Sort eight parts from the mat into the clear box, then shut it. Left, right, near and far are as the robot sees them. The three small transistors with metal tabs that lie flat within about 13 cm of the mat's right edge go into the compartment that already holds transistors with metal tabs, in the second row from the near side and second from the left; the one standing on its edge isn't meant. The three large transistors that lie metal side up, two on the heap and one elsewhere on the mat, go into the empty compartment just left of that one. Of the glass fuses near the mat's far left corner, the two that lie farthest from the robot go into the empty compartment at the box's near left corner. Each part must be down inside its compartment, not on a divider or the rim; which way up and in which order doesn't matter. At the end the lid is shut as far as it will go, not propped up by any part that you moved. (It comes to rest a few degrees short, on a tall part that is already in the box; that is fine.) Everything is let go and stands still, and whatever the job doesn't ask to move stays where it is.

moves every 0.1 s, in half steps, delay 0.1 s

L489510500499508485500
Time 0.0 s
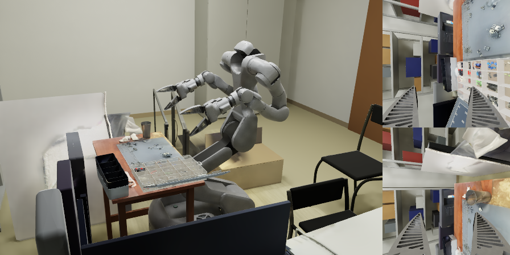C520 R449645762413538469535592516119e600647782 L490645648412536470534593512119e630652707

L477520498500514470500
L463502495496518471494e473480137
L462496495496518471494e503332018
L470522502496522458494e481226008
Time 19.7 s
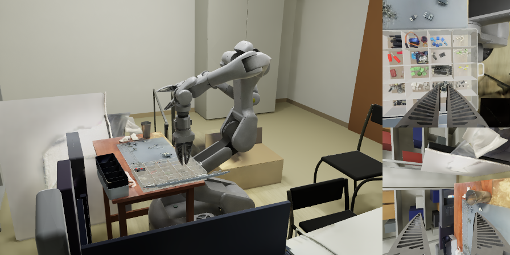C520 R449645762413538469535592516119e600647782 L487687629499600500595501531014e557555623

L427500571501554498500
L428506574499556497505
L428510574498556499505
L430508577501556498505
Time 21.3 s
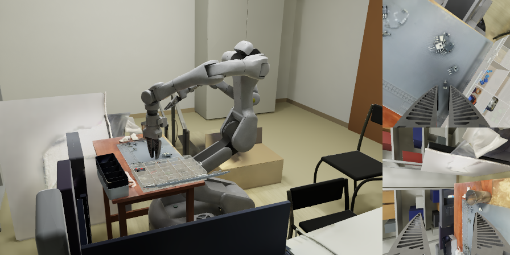C520 R449645762413538469535592516119e600647782 L450697665499600502582502443023e521570652

hold
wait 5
L502512501497502501500
L504522501
L502522501
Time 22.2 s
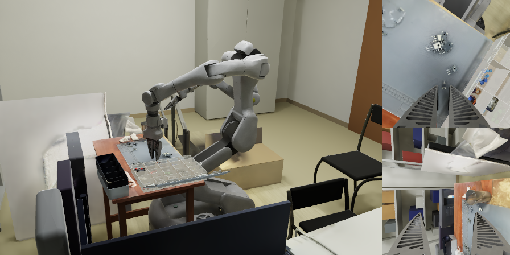C520 R449645762413538469535592516119e600647782 L451699664499600501581501442023e521570652

L502522501
L500522500
L500522500
L502514501e493502512
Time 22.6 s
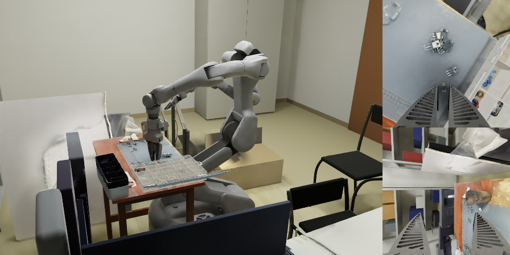C520 R449645762413538469535592516119e600647782 L451703664498600500581501442023e520572653

L501506503e496498511
L497498503
L499498504
hold
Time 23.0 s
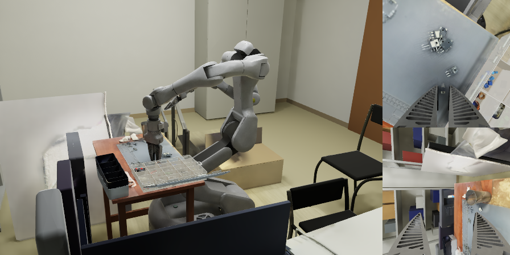C520 R449645762413538469535592516119e600647782 L451704664499600500581501442023e520572654

hold
L497498501500500500482
L499498502500500500482
L499500502500500500494
hold
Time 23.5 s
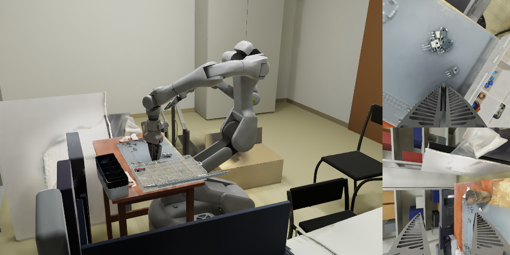C520 R449645762413538469535592516119e600647782 L451704664499600500581501442008e520572654

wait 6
L500476500
L500452500
L502422494
L507406488
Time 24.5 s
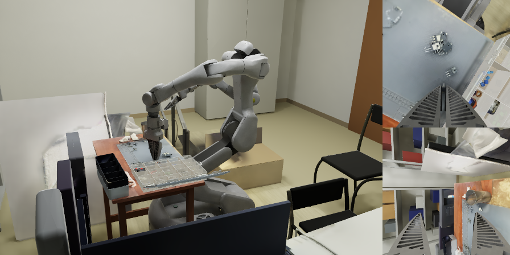C520 R449645762413538469535592516119e600647782 L452698665499600500581501442008e521568653

L521426467499474502500
L536452449499450502500
L555478431499438502500
L562488424499436502500
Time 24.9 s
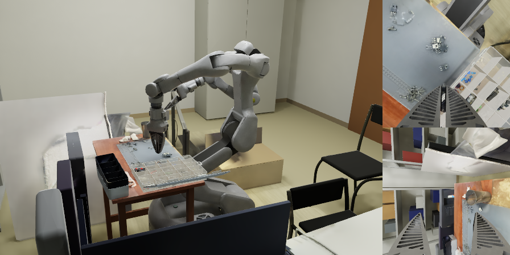C520 R449645762413538469535592516119e600647782 L457686658499600500592501461008e529558645

L565494420499432502500
L565494421499432502500
L565494421500434500500
L564496423500434500500
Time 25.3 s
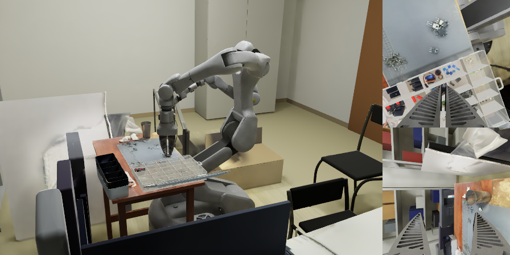C520 R449645762413538469535592516119e600647782 L471686644499600500600501508008e541553633

L562496424499448502500
L563498427499462502500
L552504440499480502500
L542512449499494502500
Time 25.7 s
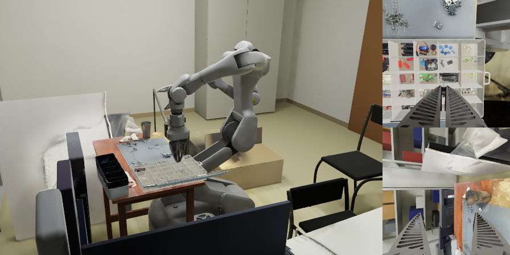C520 R449645762413538469535592516119e600647782 L483686630500600499592501540008e552553626

L522526470
L506536489
L503540497e497530490
L504538499e495530492
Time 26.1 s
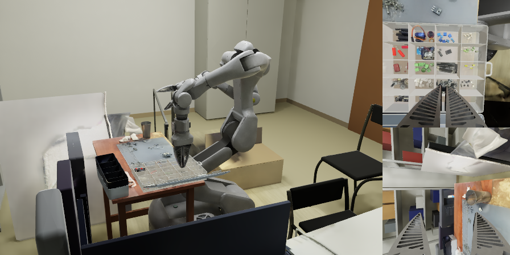C520 R449645762413538469535592516119e600647782 L486691625498600499591502541008e556555623

L509528499501498498509
L505512498501500498509
L501504498500500500507
hold
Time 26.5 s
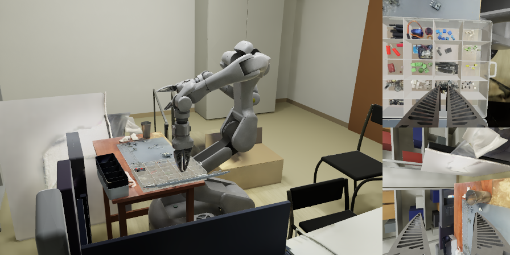C520 R449645762413538469535592516119e600647782 L487695624499600499591501541014e555558622

hold
hold
hold
hold
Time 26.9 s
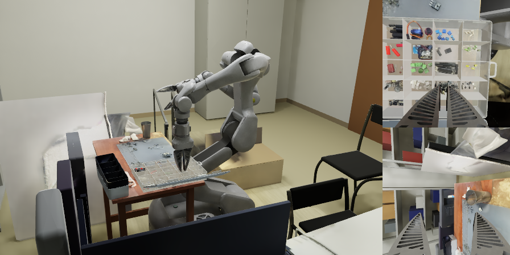C520 R449645762413538469535592516119e600647782 L487695624499600499591501541014e556558622

hold
hold
L496466505
L494434511
L470442547503492503500
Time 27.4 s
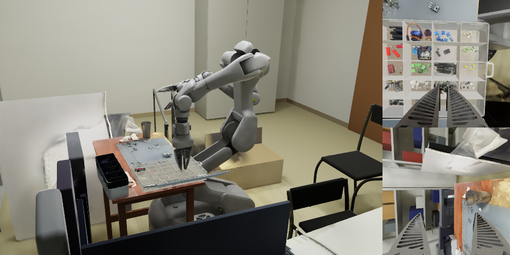C520 R449645762413538469535592516119e600647782 L488692625500600499591501541014e555557622

L450468584506486506500
L450492601504484506500
L458506604505484504500e457528512
L460510605506486502505e455538513
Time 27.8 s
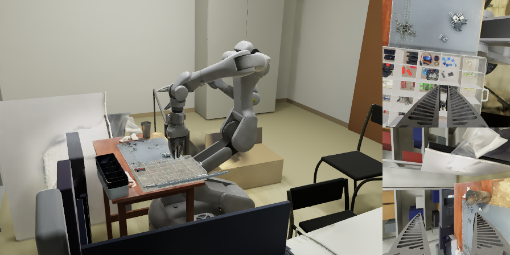C520 R449645762413538469535592516119e600647782 L477684642493600503586504550014e551555625

L469520604506486500505
L464516604506486502505
L461512603506484502500
L461512603506484502500
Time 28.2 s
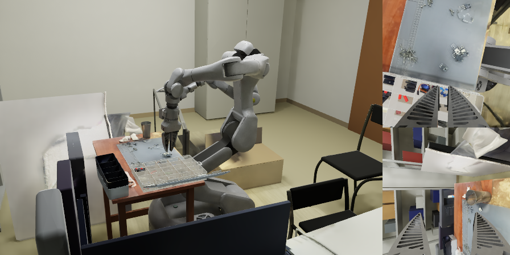C520 R449645762413538469535592516119e600647782 L467684663489599507580505560019e542562629

L460514605506486502500
L459514606508486503500
L459514606508486503500
L461514607506486502505
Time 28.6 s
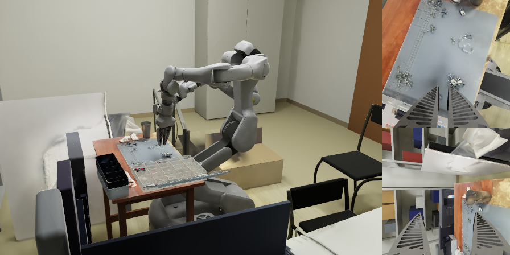C520 R449645762413538469535592516119e600647782 L456685684484598510573505569020e531569637

L460514609506486502505e449528564
L460512611508486503505e451518570
L447502611506486506500
L448502613506486506500
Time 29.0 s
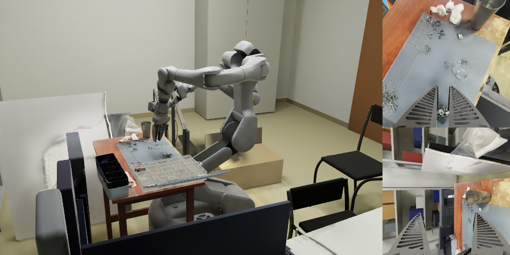C520 R449645762413538469535592516119e600647782 L447686704480597512564504577024e522575649

L451504616509486505500
L451506616509484505500e467500590
L450506614509484505500e473494599
L446520591505484508505
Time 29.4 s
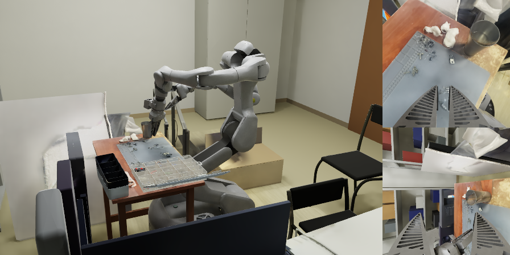C520 R449645762413538469535592516119e600647782 L437688725475596514555502584025e515579665

L456544573505484508505
L478554547505490504500
L490546526504496501500
L496524511
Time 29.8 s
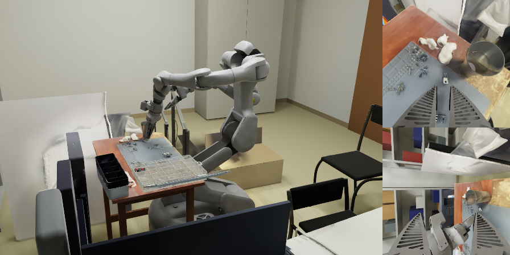C520 R449645762413538469535592516119e600647782 L429695737470594514547502588028e513583677

L499506508
L499500504
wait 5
L491506507
L484512513503500499500
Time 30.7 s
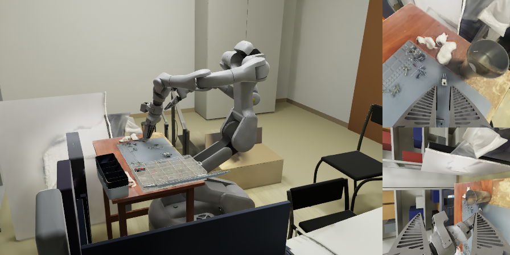C520 R449645762413538469535592516119e600647782 L429698738469594515547501588028e513584679

L487512512
L489512507
L492510504
L496510505
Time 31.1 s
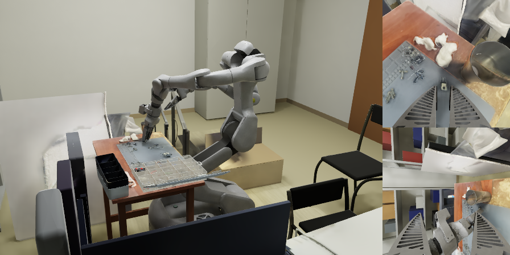C520 R449645762413538469535592516119e600647782 L426701739470594516547500588028e513584684

L497510503
L497510503
L499506504
L501502503
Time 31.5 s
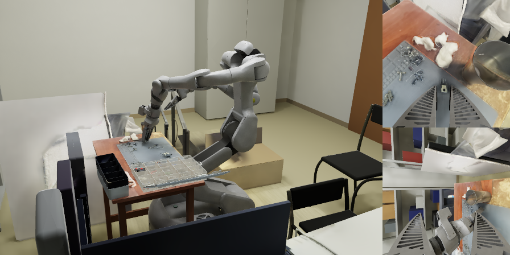C520 R449645762413538469535592516119e600647782 L425702740470594516547500588028e513585687

hold
hold
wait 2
L500500500500500500480
L499500502500500500480
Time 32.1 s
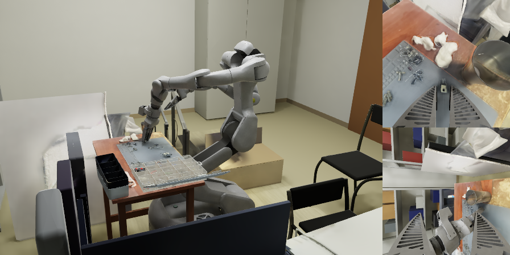C520 R449645762413538469535592516119e600647782 L426703740470594516547500588023e513585687

L499500502500500500491
L500500500500500500496
hold
L500500500500500500495
